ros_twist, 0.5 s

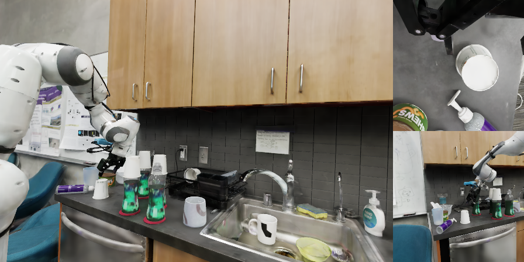R 563 279 256, 1 51 -86, -100 3 0, 83. Camera -163 -563 499, 91 41 0, 41 -91 4

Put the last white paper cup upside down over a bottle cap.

twist: {linear: {x: 0.003, y: 0.048, z: -0.064}, angular: {x: 0.00, y: 0.00, z: 0.00}}
gripper: {position: 0.083}
